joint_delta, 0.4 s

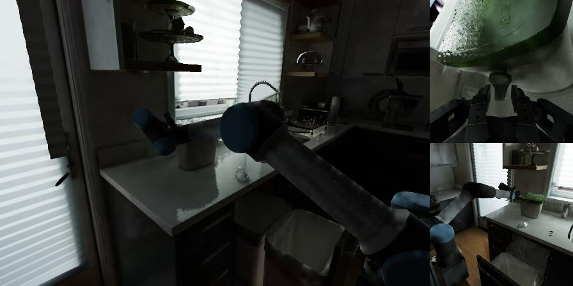R joints -168 -27 44 -144 -139 97, 919 149 169, 54 -66 -53, -75 -8 -66, 30. Camera -34 624 479, 75 -59 -30, -62 -79 3

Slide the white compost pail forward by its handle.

R500499498506501505470
